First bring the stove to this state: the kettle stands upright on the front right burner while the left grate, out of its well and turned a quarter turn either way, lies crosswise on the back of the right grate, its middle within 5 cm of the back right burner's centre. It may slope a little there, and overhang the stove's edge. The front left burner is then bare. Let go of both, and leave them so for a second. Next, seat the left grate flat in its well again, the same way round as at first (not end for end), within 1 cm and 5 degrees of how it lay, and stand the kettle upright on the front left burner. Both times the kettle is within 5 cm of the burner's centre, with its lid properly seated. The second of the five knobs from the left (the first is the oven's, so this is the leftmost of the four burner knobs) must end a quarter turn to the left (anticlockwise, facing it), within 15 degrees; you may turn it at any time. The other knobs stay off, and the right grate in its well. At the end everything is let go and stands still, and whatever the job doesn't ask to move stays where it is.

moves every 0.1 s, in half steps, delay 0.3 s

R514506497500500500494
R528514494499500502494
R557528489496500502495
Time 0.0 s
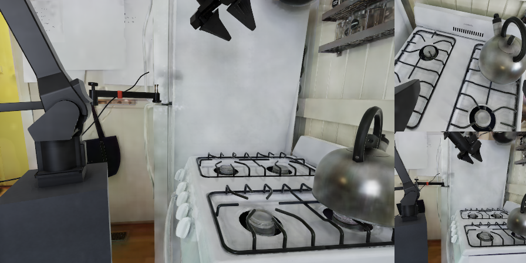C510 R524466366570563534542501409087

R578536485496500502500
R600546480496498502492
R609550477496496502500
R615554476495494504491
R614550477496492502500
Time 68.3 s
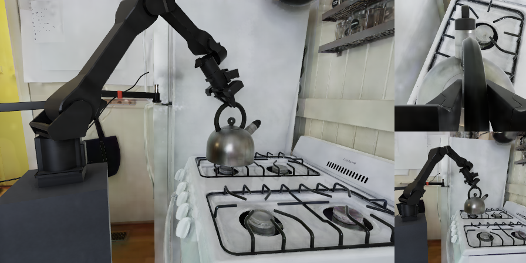C510 R533510436556579526542501409038

hold
hold
hold
hold
hold
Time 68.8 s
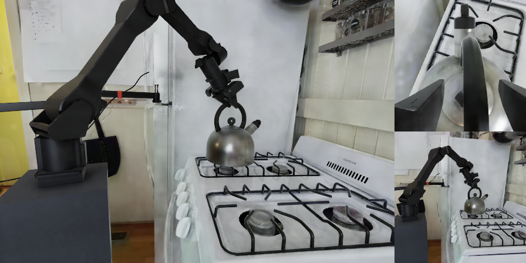C510 R533510436556579526542501409046

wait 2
R490490494
R478480491
R453484480508504503500
R437492469514508504500
R418520462522516507500
R409542457530522509500
R409568457533524511500
R418582458535526512500
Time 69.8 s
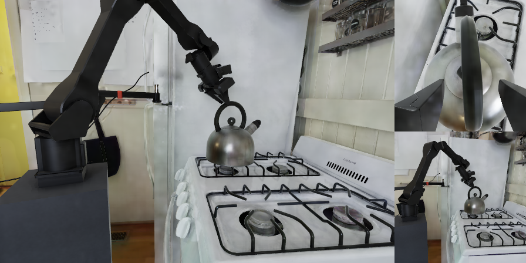C510 R521507430556577530537510407046

R432594462535526512506
R441604463534526514506
R449606465532524513506
R453610466532524513500
R454612464534522514505
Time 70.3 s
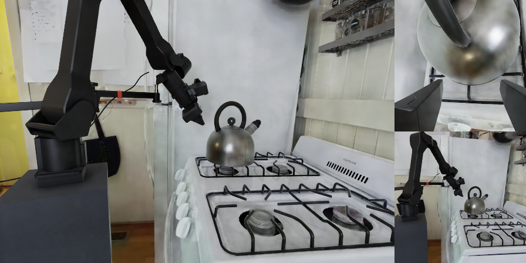C510 R501528420556573540513539409053

R453608463534522514500
R450604459534520517505
R448600458535518515500
R454590461533514516505
R459580467528512515500
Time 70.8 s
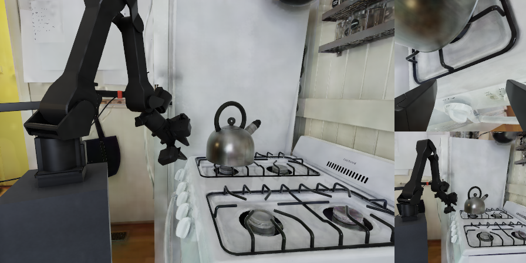C510 R488555412556567549490564424058

R473572478520512513505
R483566489520510510500
R499548502513508506500
R507530507508506503500
R506512509
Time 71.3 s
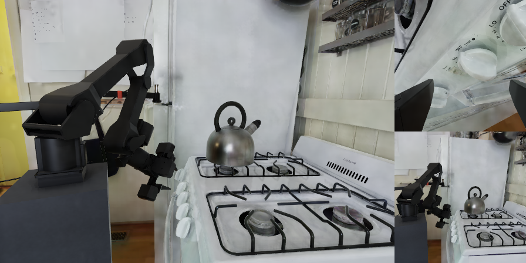C510 R479575405555561557474577442066

R502504501
hold
hold
hold
R511506509
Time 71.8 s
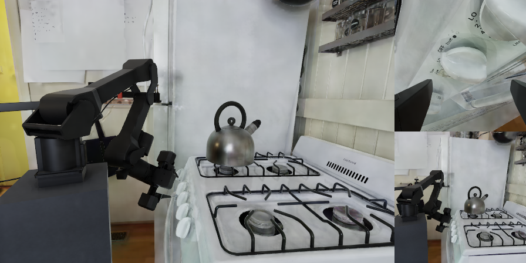C510 R480579406556560558472579446066

R518512516
R526518530
R527524532
R523522524
R517514518
R510510511
R508508510
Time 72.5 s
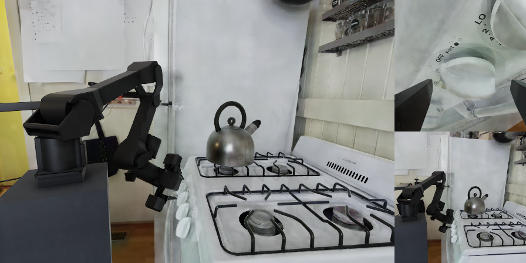C510 R486583412556559558471579446066

R504506505501500498479
R501502503501500498479
R501498503502500501492
hold
hold
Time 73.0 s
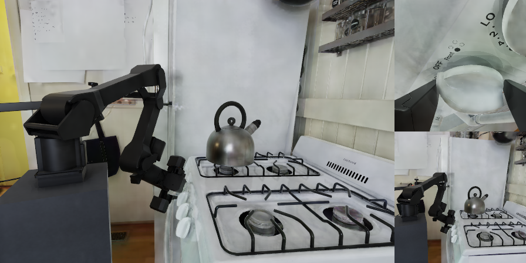C510 R488584414556559558472580447049

hold
R500502500500500500507
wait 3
R499502497
hold
R498502499494496498500
R500502500489494498500
R502502501481490497500
R501502503472486496500
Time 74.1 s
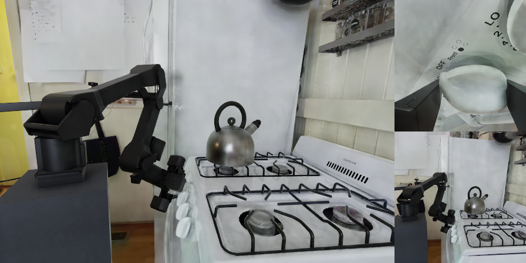C510 R488584414556559558472579446049

R500502504463482495500
R501502503458480495500
R500502500457478497500
R500504500456476498500
R500502500455476500500
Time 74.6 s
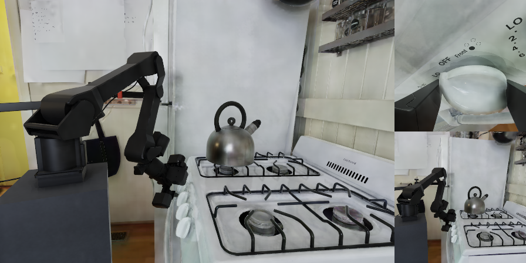C510 R488585413551572547483563424049

R500502500455476500500
R500502500454476502500
R500502500454476502500
R498502499455478504500
R500502500455478504500
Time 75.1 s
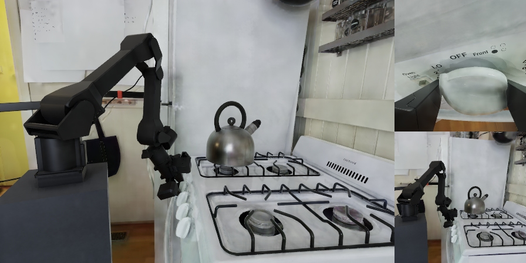C510 R488586412543587525501528404049

R500502500455478504500
R501502498454478506500
R498502496455482507500
R496502491456484510500
R499502494461486509500
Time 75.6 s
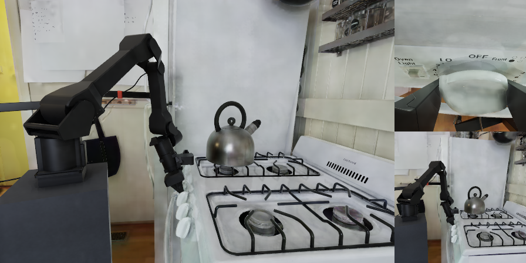C510 R488586411537593496519488403049

R499502494467490507500
R498502496478492505500
R498502499486494503500
R499502497492498502500
hold
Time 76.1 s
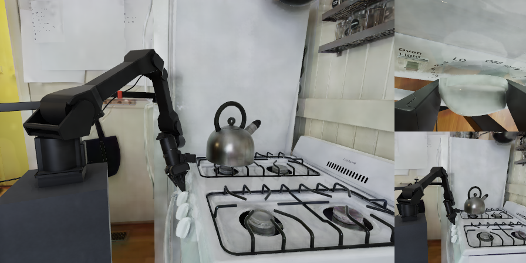C510 R487585410533590472530462413049

hold
R498504496
R498502499
R499502497499500502516
R498502499499498502516
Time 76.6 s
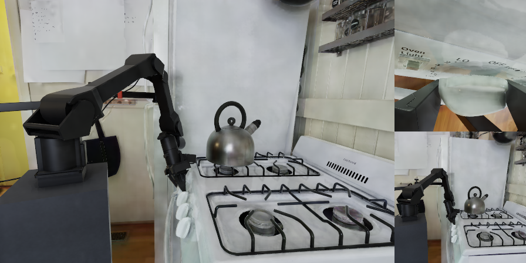C510 R488585410532590470532459414049

R500502500500498500509
hold
hold
hold
hold
hold
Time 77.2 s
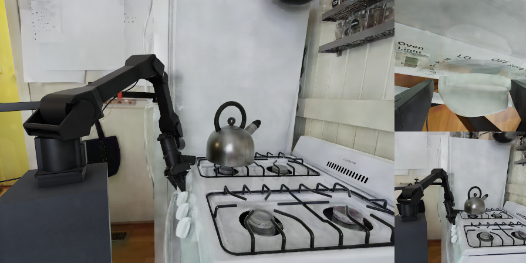C510 R487586410532590469533459415064

R493490500
R482482503
R472472499
R462466493
R470474491
R478484491
R490494494
